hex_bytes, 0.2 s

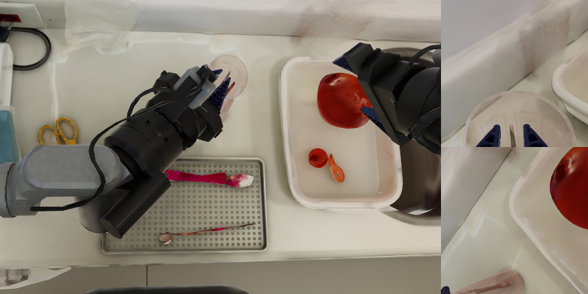R 281 594 272, -12 82 56, 63 50 -59, 91. L 92 668 308, 63 25 73, 73 10 -67, 17. Camera 837, 13 95 27, 99 -13 0

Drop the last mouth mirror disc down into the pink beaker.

8008008008008008001D182D8896EE7D4771826D47
